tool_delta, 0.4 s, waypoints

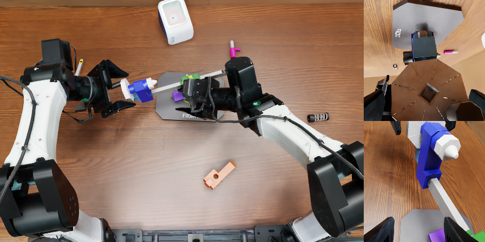R 0 753 306, -87 46 18, 9 -22 97, 46. L -140 723 322, 72 65 26, -25 -10 96, 78. Camera 896, 0 95 31, 100 0 0

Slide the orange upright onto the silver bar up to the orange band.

R510493490499492537501 L500500500500500500499
